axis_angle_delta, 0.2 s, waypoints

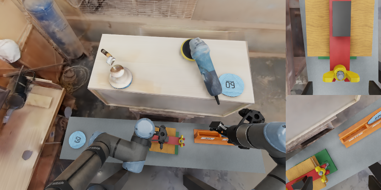R 340 -228 1076, 11 9 -99, -53 -84 -13, 88. L 335 102 901, 0 0 -100, -100 6 0, 87. Camera 252 84 1770, 35 5 -94, 6 -100 -3

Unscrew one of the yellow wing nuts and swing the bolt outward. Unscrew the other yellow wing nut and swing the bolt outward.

right position: -1.8 1.2 -3.0; rotation: -0.05 0.60 -0.80 5.8
left position: 0.0 0.0 0.0; rotation: 0.19 0.92 -0.35 0.2
